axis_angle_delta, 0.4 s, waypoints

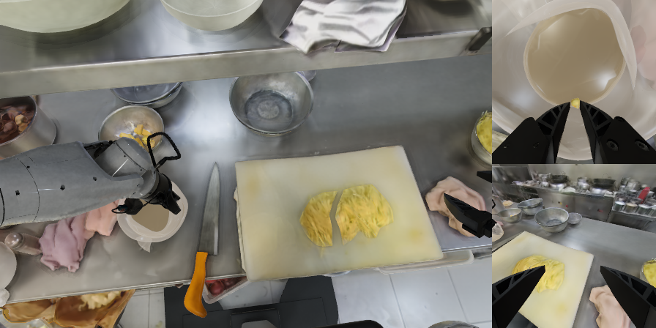R 259 -411 227, 75 32 -58, 40 -92 1, 89. L 387 190 20, 11 -16 -98, 80 61 0, 26. Camera 110 29 773, 42 -5 -91, -12 -99 0

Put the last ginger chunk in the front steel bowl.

left position: 0.1 -0.1 -0.1; rotation: -0.20 -0.95 0.23 0.5; gripper: 0.0
